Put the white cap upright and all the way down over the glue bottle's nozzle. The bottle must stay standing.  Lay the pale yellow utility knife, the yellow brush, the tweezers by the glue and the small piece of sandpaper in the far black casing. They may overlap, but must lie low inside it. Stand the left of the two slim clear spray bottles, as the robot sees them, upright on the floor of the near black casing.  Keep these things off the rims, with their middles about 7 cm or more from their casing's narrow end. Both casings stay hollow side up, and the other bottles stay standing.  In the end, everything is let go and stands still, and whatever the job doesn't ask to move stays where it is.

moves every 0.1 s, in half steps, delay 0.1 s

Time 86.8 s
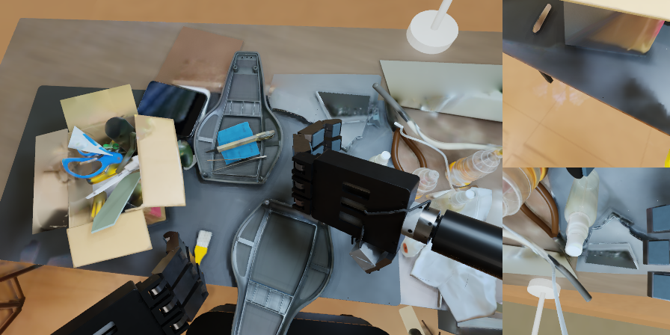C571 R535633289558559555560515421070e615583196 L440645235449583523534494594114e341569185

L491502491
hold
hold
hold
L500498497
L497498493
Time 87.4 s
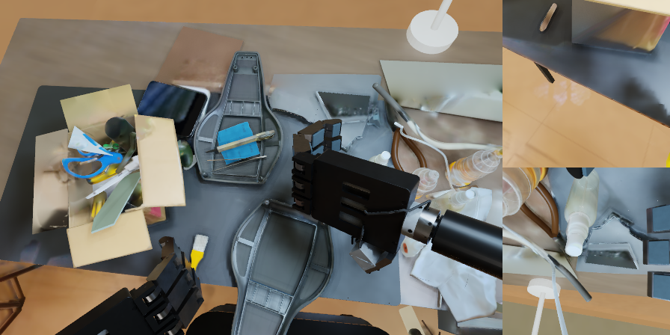C571 R535633289558559555560515421070e615583196 L439645234449583524534494594114e340568185

L497490493
L499480494
L510478490502494497488
L522478486505488496488
L540490477507476490487
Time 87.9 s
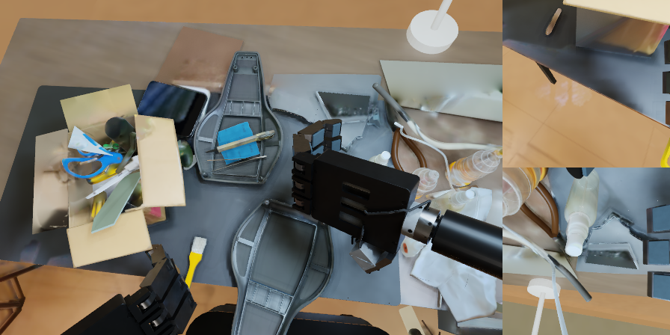C571 R535633289558559555560515421070e615583196 L439642232449582524532493594102e341569181

L558502470509464484484
L549506483514452483484
L537506499517446480481e611560387
L526506511519442477484
L519506518519440477480
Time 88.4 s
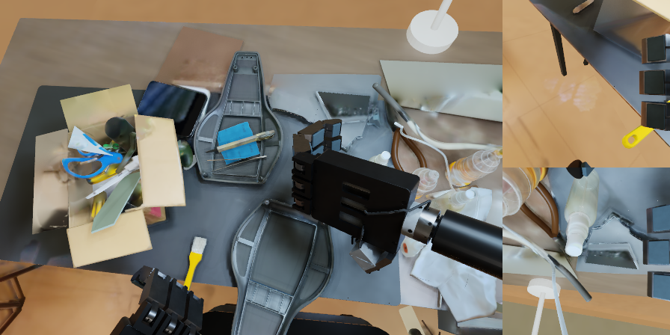C571 R535633289558559555560515421070e615583196 L450643228455589513490481598058e364585158

L518508520519440479485
L519508521518438478482
L514512525514448480500
L509514529512460486500
L504514522507478493500
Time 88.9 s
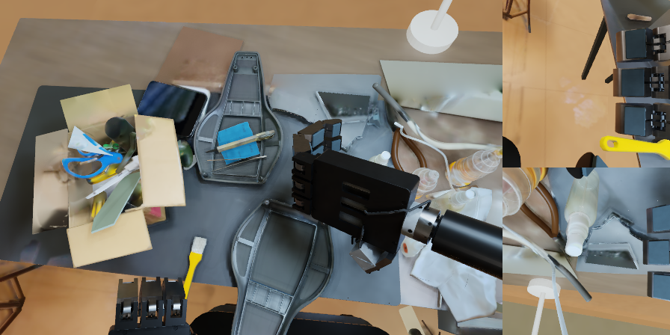C571 R535633289558559555560515421070e615583196 L454647233468595507439474575032e398591148

L498510520504492498500
L496506512
hold
hold
hold
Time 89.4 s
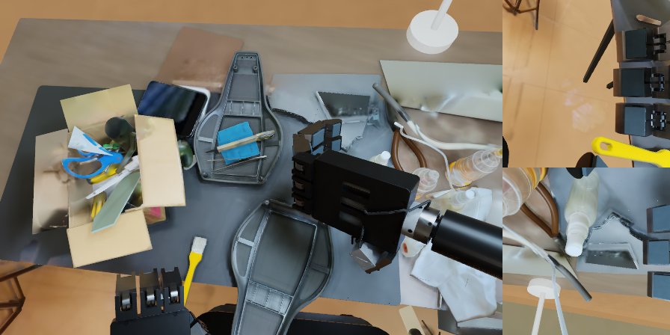C571 R535633289558559555560515421070e615583196 L454649236470595507434474570032e406591151

L501502508500498500500
L504506515498496499500
L504514515498494499500
L504522515
L503518510
L501512506
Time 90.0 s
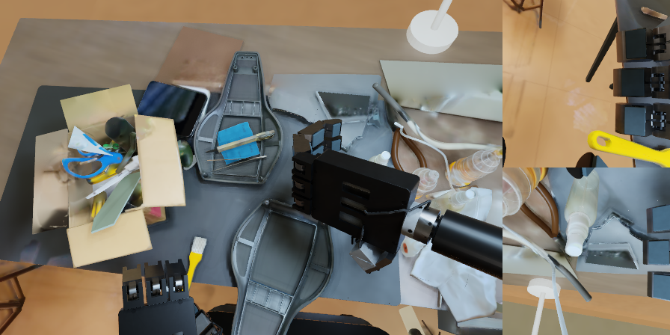C571 R535633289558559555560515421070e615583196 L455653240470595505432475568032e410591153

L500506500
L500502500
hold
hold
hold
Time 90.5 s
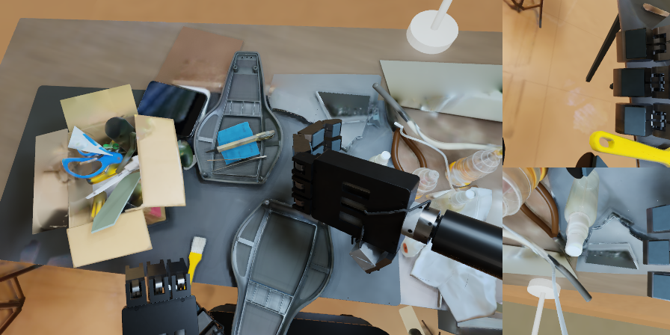C571 R535633289558559555560515421070e615583196 L455654240470595505432475568032e411591154

hold
L500500500500500500491
L500500500500500500491
L500500500500500500493
L500502500500500500491
L500502500499500502496
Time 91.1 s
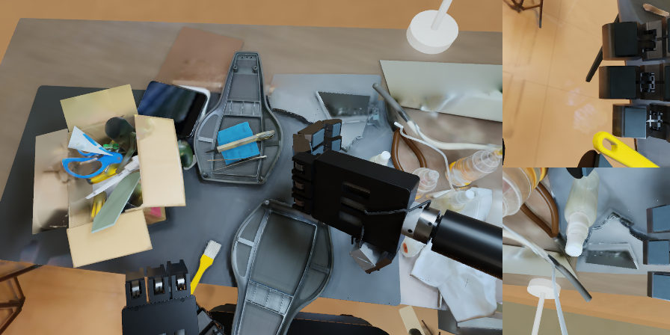C571 R535633289558559555560515421070e615583196 L455654240470595505432475568014e411591154

L500502500500500500495
hold
hold
hold
hold
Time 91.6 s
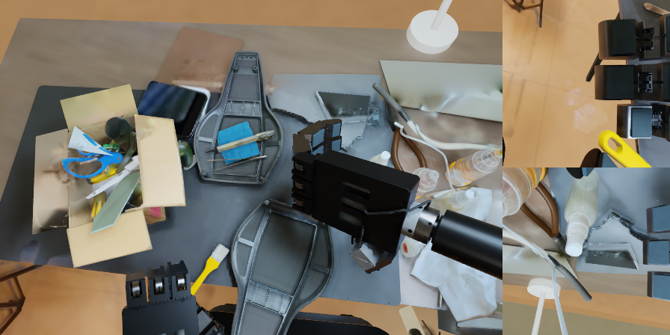C571 R535633289558559555560515421070e615583196 L455654240470595505431475568007e411591154

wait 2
L497498500500498500500
L492496501
L487490501
L487482501500498500500
L488476499
L493472500
L496478499
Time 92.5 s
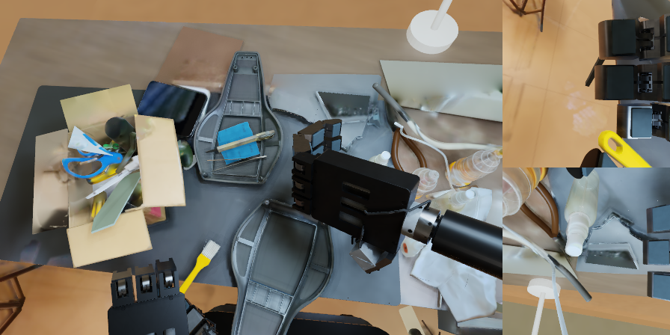C571 R535633289558559555560515421070e615583196 L452649241470595505430474566007e408591152

L496486499
L497494500
hold
hold
hold
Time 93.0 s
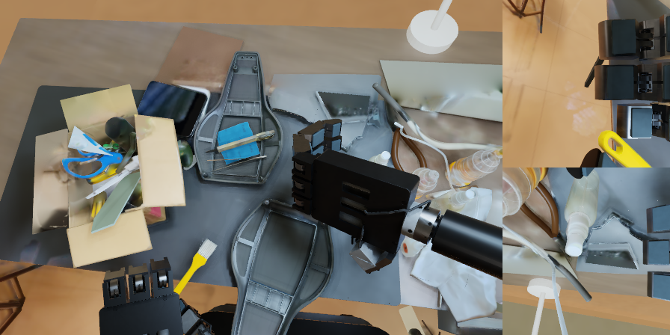C571 R535633289558559555560515421070e615583196 L451647241470595505430474566007e406591151

R507504505 L504492498
R512510511 L508482499
R521518519 L513458506497504500500
R529526525 L518436513496510499500
R529528525 L517418531490524498500
R524524522 L513408548485536497500
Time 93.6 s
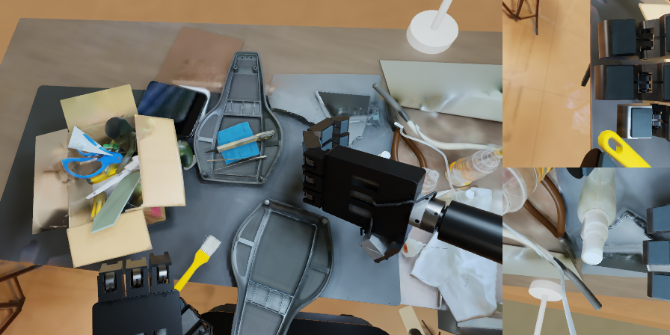C571 R542639294559558556561514422070e615583196 L455633244470595503437477574007e402592151

R514518515499502502485 L512416562485538494500
R509512509499502502485 L513428572482536495500e481504516
R505506503500500500486 L520464590486528495500e515510535
R500500500500500500483 L528498603490522493500
R500500500500500500486 L524514615493518495500
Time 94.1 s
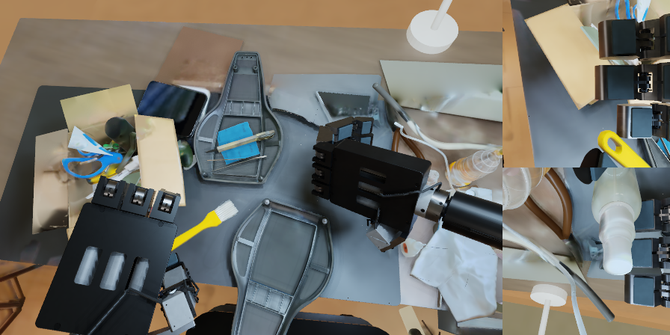C571 R544641296559559555560514421038e613583196 L459620266472596499461490592007e395593160

R500500500500500500484 L527524619493514495500
L525526620494514498500e530496599
L527524619494514498500e530488599
L525526618492512497500
L524524619495514497500
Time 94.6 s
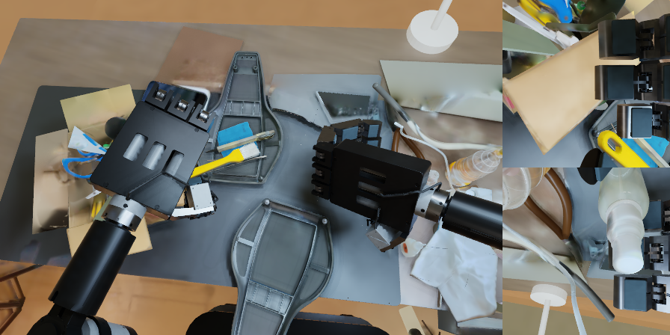C571 R544641296559559555560514421022e613583197 L466627298474596496473497596007e403591186

R500496500 L521524613497514498500
R500494500 L520526607496512499500
R502484501 L508534579496508499500
R502476501 L501538547498506499500
R502480501 L498532520
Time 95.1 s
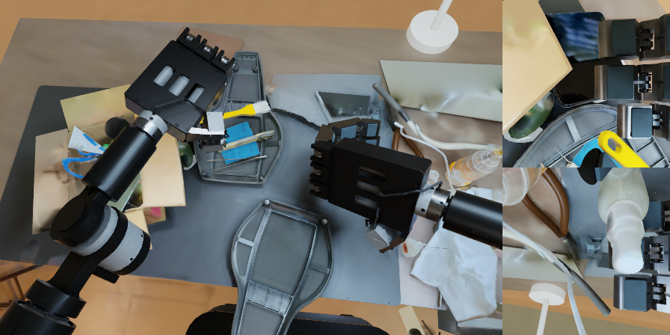C571 R543638296558560555560515421022e614582197 L468637321472596496483499599007e416584204

R502486501 L495518507
R500494500 L497510500
hold
hold
hold
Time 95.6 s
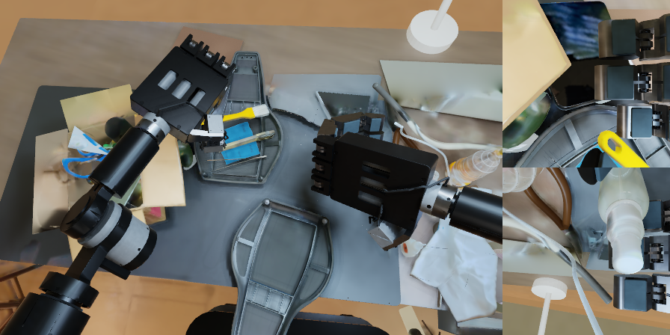C571 R543636296558559555560515421022e615582198 L468640322474596496484500599007e422582205

R493494495 L499504502
R485488490500498500500 L497508500500500497500
R470478477500496500500 L496512499
R458470466500494500500 L493518500501502496500
R442468454503490500500 L493520500
R429468445503488500500 L491520499
